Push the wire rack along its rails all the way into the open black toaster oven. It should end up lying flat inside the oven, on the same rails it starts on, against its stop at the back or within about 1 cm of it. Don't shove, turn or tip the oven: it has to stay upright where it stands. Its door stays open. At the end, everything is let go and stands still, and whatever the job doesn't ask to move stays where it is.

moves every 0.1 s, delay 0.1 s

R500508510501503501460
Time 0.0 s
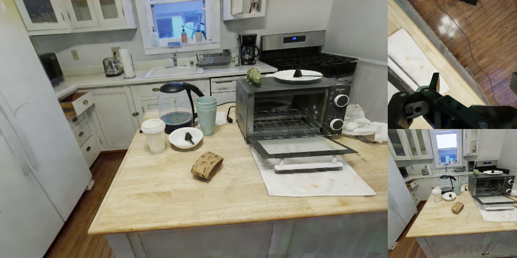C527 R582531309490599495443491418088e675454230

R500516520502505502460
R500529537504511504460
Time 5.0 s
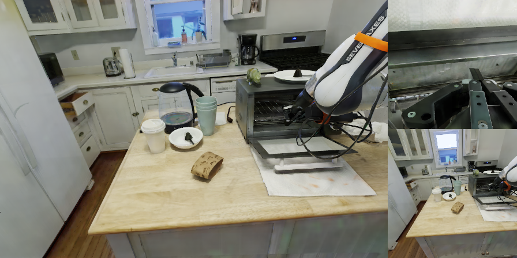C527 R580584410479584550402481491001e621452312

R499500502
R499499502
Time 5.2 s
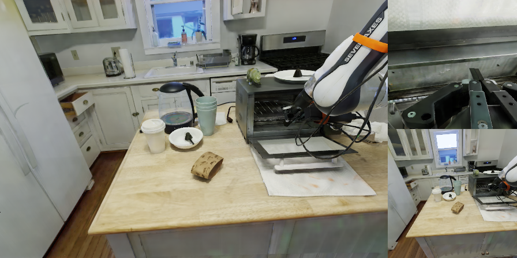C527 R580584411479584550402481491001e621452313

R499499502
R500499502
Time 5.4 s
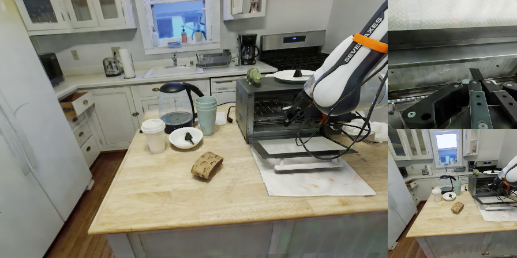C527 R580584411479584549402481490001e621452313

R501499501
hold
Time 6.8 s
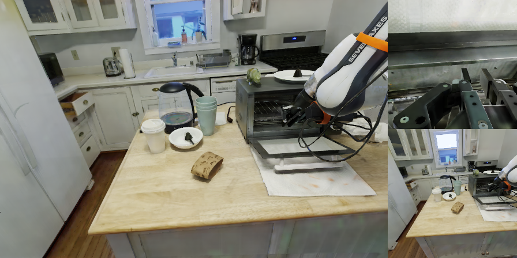C527 R580583407479585549402482489025e620450310

R503471443500501500540
R505474455500501500540
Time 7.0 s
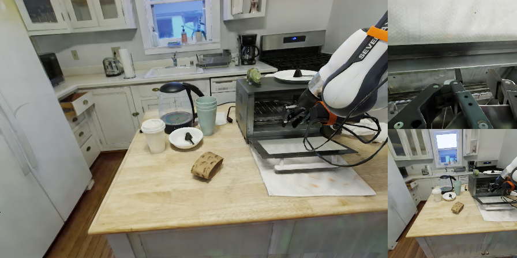C527 R579579399479585549402482489046e620446303

R506480465500500500540
R508490476500500500534
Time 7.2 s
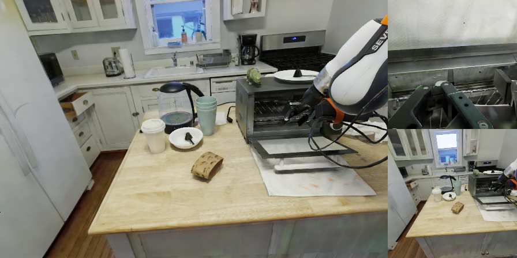C527 R578576396479584549402481490059e620444298

R508497484499500499525
R507501488499500499517
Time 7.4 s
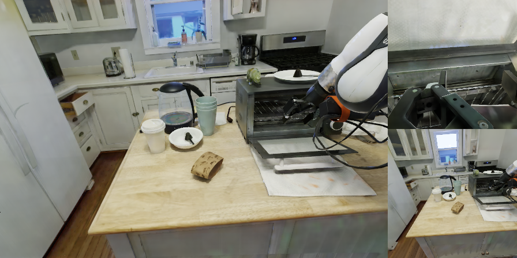C527 R579574393478584550402481489081e622442295

R506502491499500499508
R505502491
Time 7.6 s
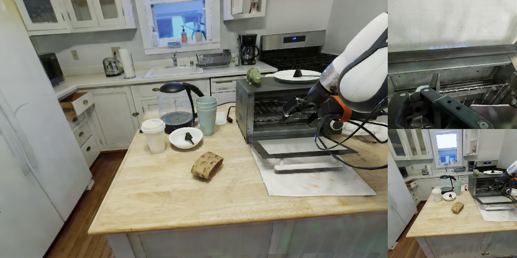C527 R579574393478584550402481490089e622442295

R505502491
R504501492
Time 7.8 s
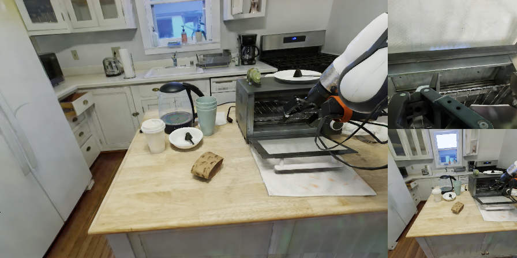C527 R579574392479584549402481490088e622442295

R501499494
R499499496
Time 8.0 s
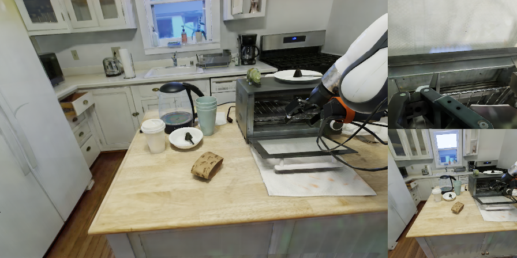C527 R581575391479585549402482490088e622442294

R498499498
hold
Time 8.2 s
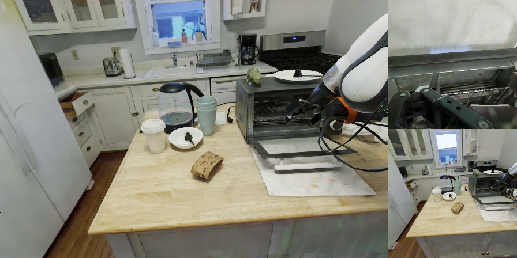C527 R580574390479585549402482490088e622441294

hold
hold
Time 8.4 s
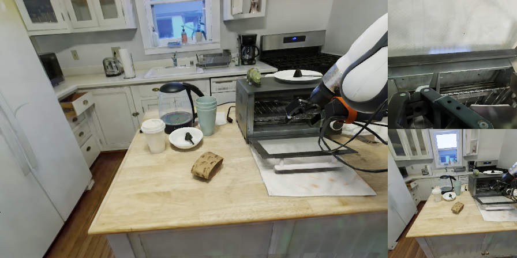C527 R580574390479585549402482489088e622441293

hold
hold
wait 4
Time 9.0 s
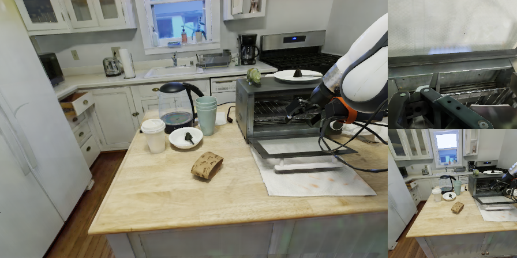C527 R580574390479585549402482490088e622441293

hold
hold
